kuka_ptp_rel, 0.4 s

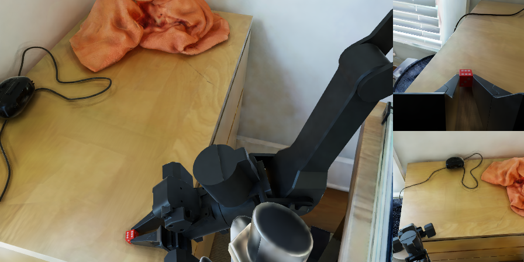R joints 31 123 44 52 2 1, 416 246 13, 78 44 -45, 49 -87 0, 11. Camera 236 430 503, 29 -62 -73, -91 -42 0

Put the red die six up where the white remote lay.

PTP_REL {A1 -0.17, A2 0.08, A3 -0.21, A4 0.60, A5 -0.28, A6 -0.19}
GRIP(45.4)
